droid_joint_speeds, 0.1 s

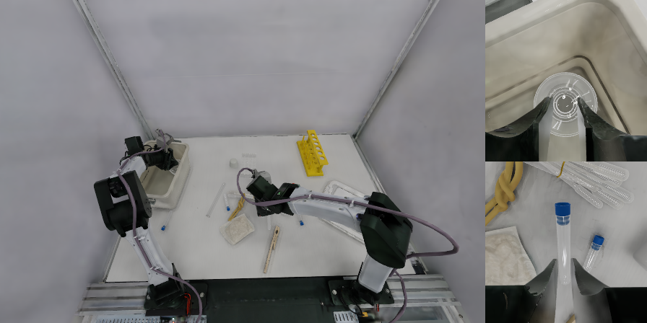R joints 52 106 74 -31 17 35, 277 4 61, 49 17 -86, 24 -97 -5, 10. L joints 21 121 90 -16 46 38, 519 393 96, 70 -50 -51, -58 -81 0, 22. Camera -76 73 802, 63 0 -77, -2 -100 -2

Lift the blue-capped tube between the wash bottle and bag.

[-0.02, 0.03, -0.01, 0.41, -0.03, -0.27, 1.00, 0.00, -0.04, 0.05, -0.07, 0.00, 0.00, 0.53]
